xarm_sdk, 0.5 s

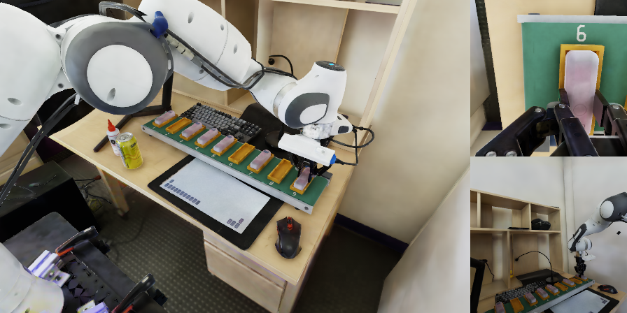R 682 -300 67, 0 0 -100, 0 100 0, 30. Camera 86 -468 632, 62 45 -64, 58 -81 -1
arm.set_servo_cartesian([682.1, -299.6, 66.9, 179.9, -0.1, 179.7])
arm.set_gripper_position(285)

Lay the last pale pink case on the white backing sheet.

arm.set_servo_cartesian([663.4, -291.7, 107.3, 180.0, -0.2, 190.6])
arm.set_gripper_position(1)
